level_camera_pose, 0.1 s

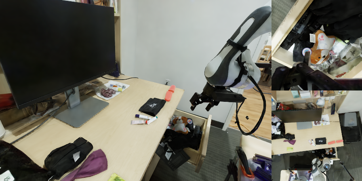R 356 417 620, -15 98 16, -98 -12 -18, 88. Camera 468, 2 46 89, 100 -5 0
R589604405485598516402488482088

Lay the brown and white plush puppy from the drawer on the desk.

R591617408474594523404473503088
